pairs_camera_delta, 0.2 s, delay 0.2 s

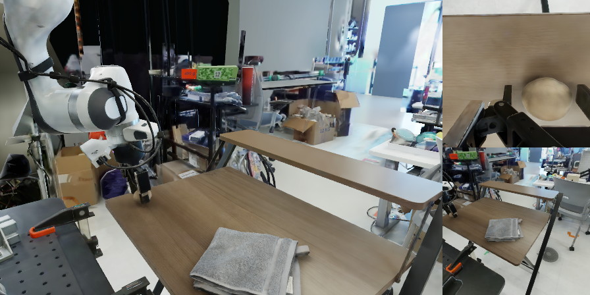R -223 133 793, 11 93 36, -59 -23 78, 72. Camera 384, 0 -96 -30

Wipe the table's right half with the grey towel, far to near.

position x=-2 y=-12 z=-5 rotation rx=-0.1 ry=-0.2 rz=+0.2 grip=-1
